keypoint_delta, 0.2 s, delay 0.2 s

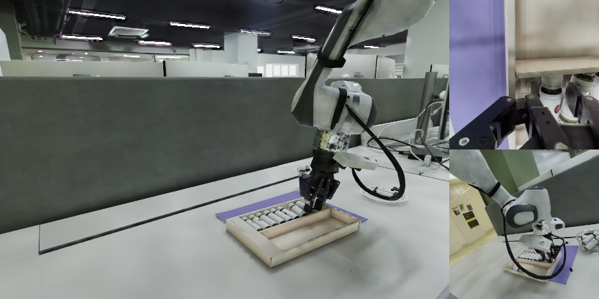R 237 328 672, -22 97 -8, -86 -23 -46, 30. Camera 354, -1 22 97, 100 2 0

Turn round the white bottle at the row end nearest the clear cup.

R501501497497499498505501502
